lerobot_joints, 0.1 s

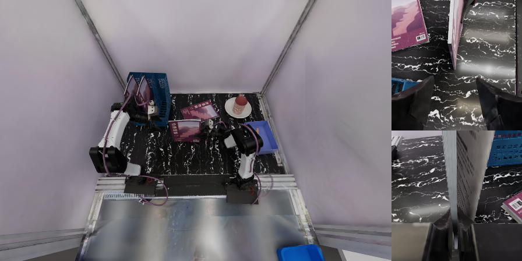R joints 24 111 34 72 -62 -2, 284 -15 101, 7 100 -4, 100 -7 -4, 4. L joints 3 80 76 -74 59 75, 262 193 242, 16 -85 -50, -98 -18 0, 65. Camera -189 -31 975, 50 2 -86, 5 -100 1
{"right_j1.pos": 23.5, "right_j2.pos": 111.0, "right_j3.pos": 33.6, "right_j4.pos": 72.0, "right_j5.pos": -62.0, "right_j6.pos": -2.3, "right_grip.pos": 5, "left_j1.pos": 2.6, "left_j2.pos": 80.1, "left_j3.pos": 75.8, "left_j4.pos": -73.5, "left_j5.pos": 59.2, "left_j6.pos": 75.4, "left_grip.pos": 76}

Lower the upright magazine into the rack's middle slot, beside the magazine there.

{"right_j1.pos": 24.5, "right_j2.pos": 112.4, "right_j3.pos": 34.3, "right_j4.pos": 73.1, "right_j5.pos": -61.5, "right_j6.pos": -2.3, "right_grip.pos": 0, "left_j1.pos": 2.6, "left_j2.pos": 80.1, "left_j3.pos": 75.8, "left_j4.pos": -73.5, "left_j5.pos": 59.2, "left_j6.pos": 75.4, "left_grip.pos": 75}
